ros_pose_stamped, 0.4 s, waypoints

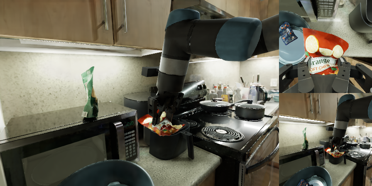R 469 170 298, 26 1 -97, 6 -100 0, 52. Camera 171 466 450, 81 -57 -14, -58 -81 -5
pose: {position: {x: 0.4688, y: 0.1702, z: 0.2982}, orientation: {x: -0.991, y: -0.028, z: -0.132, w: 0.002}}
gripper: {position: 0.0516}

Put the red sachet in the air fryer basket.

pose: {position: {x: 0.5861, y: 0.0689, z: 0.2667}, orientation: {x: -0.991, y: -0.027, z: -0.133, w: 0.002}}
gripper: {position: 0.0117}
